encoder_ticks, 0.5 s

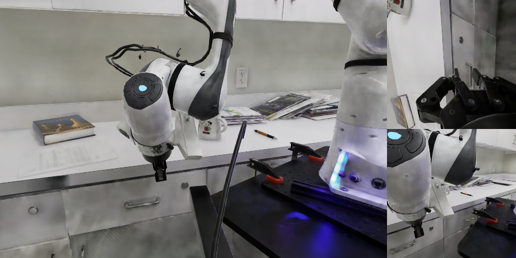R joints 21 35 28 -132 -86 124 57, 397 275 17, 51 -41 -76, -69 32 -65, 37. Camera -166 613 334, 74 -60 -29, -63 -78 0
2283,2451,2362,552,1073,3460,2691,37

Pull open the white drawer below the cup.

2351,2639,2325,753,1068,3408,2652,30
